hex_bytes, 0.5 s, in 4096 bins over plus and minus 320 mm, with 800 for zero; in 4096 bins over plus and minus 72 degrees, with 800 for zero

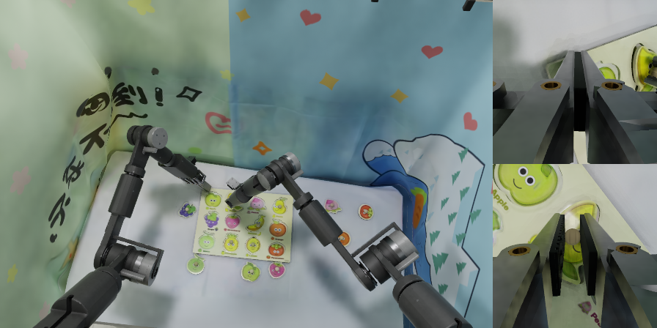R -32 1285 590, -27 92 27, 68 -1 73, 11. L -116 1293 635, 50 87 -3, 82 -48 -31, 0. Camera 1316, 1 87 49, 100 -1 0

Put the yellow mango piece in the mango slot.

8037E980280680C7FAE9E800800800800800800FFF
